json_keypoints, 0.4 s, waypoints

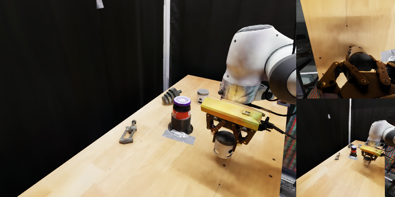R 478 135 73, 1 2 -100, 100 -6 0, 58. Camera 412 612 475, 53 -69 -48, -80 -60 -3
{"arm": {"points": [477.7, 133.1, 193.5, 439.5, 137.2, 73.3, 517.3, 132.8, 73.7]}}

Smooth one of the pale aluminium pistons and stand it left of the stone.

{"arm": {"points": [494.5, 201.5, 192.2, 474.9, 202.9, 72.4, 511.9, 200.2, 72.0]}}
